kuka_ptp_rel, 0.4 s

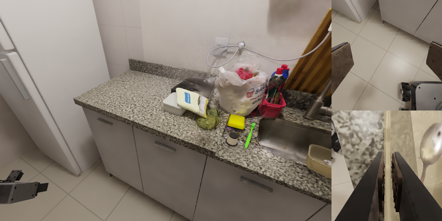R joints 62 -55 -43 -121 78 96 -41, 361 -580 251, 27 9 -96, 76 -63 15, 6. L joints 111 117 -80 -145 12 88 -7, 366 459 196, 56 4 -83, 3 -100 -3, 78. Torso joints 199. Base. Camera 81 -1 716, 82 0 -58, 0 -100 -1

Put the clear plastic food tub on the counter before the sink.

R: PTP_REL {A1 -7.35, A2 -4.87, A3 3.20, A4 -4.25, A5 3.47, A6 -2.18, A7 -13.81}
R: GRIP(0.0)
SET_base({forward 0.0, left 0.0, turn_left -0.05})
